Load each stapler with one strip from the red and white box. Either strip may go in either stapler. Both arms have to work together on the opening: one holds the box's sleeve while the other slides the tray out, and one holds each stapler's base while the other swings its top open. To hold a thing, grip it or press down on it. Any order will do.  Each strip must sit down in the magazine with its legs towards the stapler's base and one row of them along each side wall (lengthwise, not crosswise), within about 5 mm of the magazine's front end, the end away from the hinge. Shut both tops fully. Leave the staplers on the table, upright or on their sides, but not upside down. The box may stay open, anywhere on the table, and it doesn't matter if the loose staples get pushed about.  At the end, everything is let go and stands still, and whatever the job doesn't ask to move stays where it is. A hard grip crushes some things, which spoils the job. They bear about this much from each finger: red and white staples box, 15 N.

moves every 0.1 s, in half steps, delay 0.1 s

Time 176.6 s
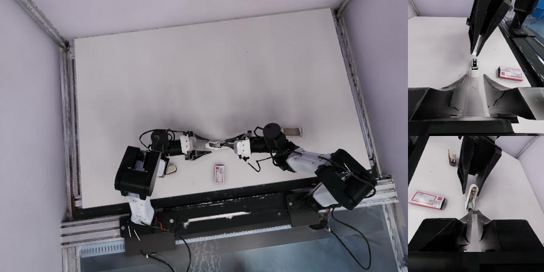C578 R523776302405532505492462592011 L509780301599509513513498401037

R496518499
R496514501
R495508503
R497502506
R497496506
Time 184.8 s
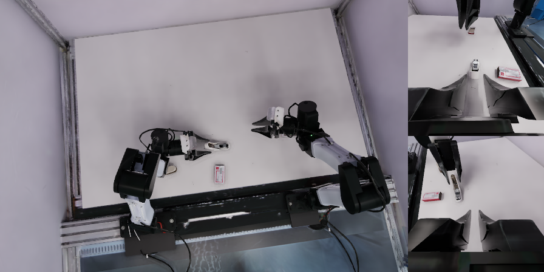C578 R549769317405527516516499599018 L509780301599510513513496401037

R539500496496504501500 L505484505504504499500
R530498493498500502500 L505484505504504499500
R524496492498500502500 L503484505504504499500
R527492496500502502500 L504488501504504499500
R522488500 L503494496
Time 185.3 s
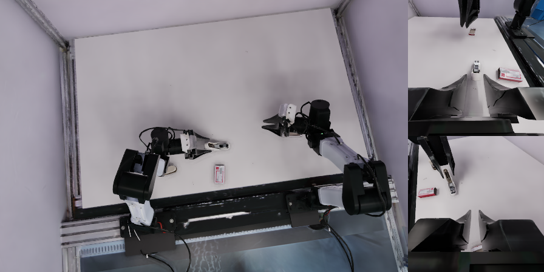C578 R558770320407528523524501597018 L509778302599510512513498401037

R516488499501500504500 L503500496
R512490498
R512486500501498504500
R512486500502498502500
R512486502502498502500
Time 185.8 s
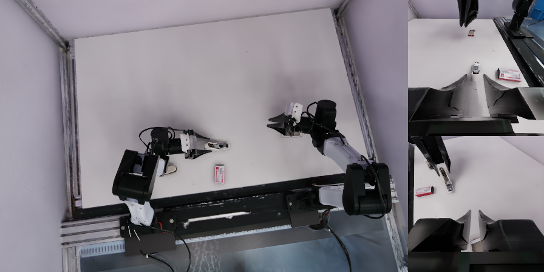C578 R562770321408528527528502596018 L509777301599510511511498401037

R506484501
R500484498501496504500
R495486495501494504500
R495486495501494504500
R495486495501494504500
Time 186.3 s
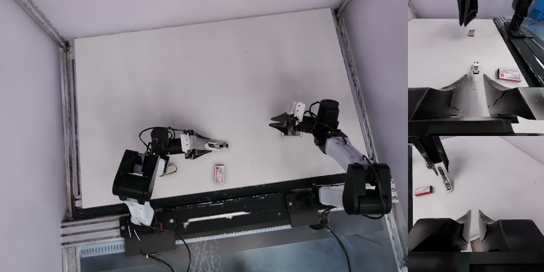C578 R564770322408529528530502595018 L509777301599510511511498401037

R495486495501494504500
R496486497
R496490497
R498494498
hold
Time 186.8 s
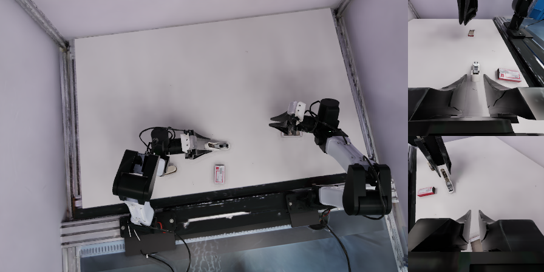C578 R564768321407527526527502596018 L509777301599510511511498401037

hold
hold
hold
L500500500500500500493
L498500500500500500493
L500500500500500500486
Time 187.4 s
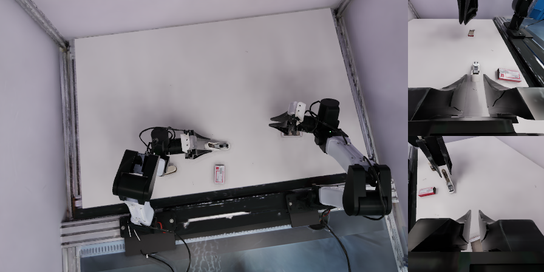C578 R563768321407526525527502596018 L509777301599509511511498401034

L500500500500500500486
L498500500500500500486
L500500500500500500487
L500500500500500500493
L500500500500500500493
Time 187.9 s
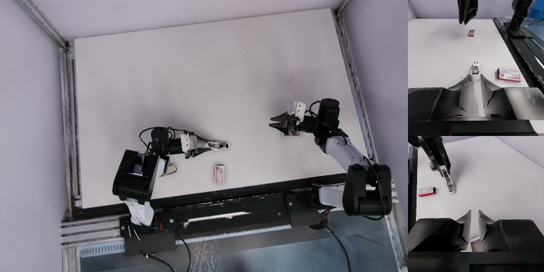C578 R563768321407526525527502596018 L509777301599509511511498401022

L500500500500500500493
hold
L506498501497500516490
L512496500496500534490
L516494501494498550490
L513500496492498560490
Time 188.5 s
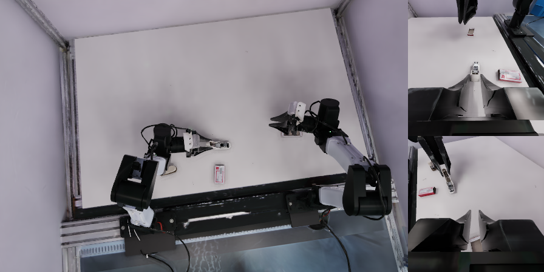C578 R563768321407526525527502596018 L512775302598515510510501400022

L504522488485494566490
L495538481478492569490
L490538476478492571490
L485524479482492570490
L480514485486492571490
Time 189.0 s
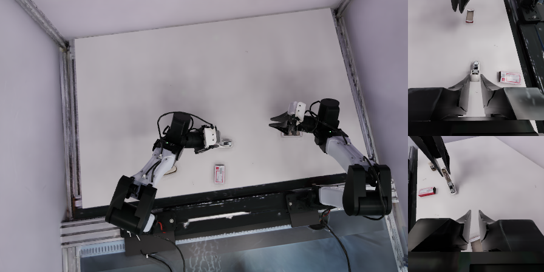C578 R563768321407526525527502596018 L517773303588547508508502400022

L474512486488492569490
L466514484488492571490
L462522484488492571490
L458530483486492573490
L456534483486492573490
